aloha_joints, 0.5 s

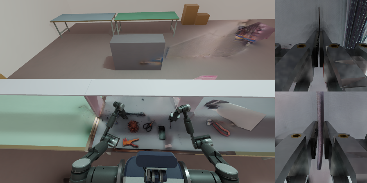R joints -53 80 74 -96 17 119 29, 546 -269 90, 19 -1 -98, -19 -98 -2, 8. L joints -127 -97 110 -74 -17 101 -113, 609 248 19, 8 -22 -97, 100 -3 9, 2. Camera -41 52 1238, 67 5 -74, 4 -100 -3
[-2.215, -1.687, 1.921, -1.289, -0.303, 1.770, -1.971, 0.02, -0.919, 1.395, 1.295, -1.682, 0.301, 2.074, 0.513, 0.11]

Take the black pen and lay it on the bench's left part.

[-2.201, -1.667, 1.953, -1.382, -0.308, 1.800, -2.006, 0.31, -0.827, 1.544, 1.052, -1.583, 0.410, 2.015, 0.232, 0.04]
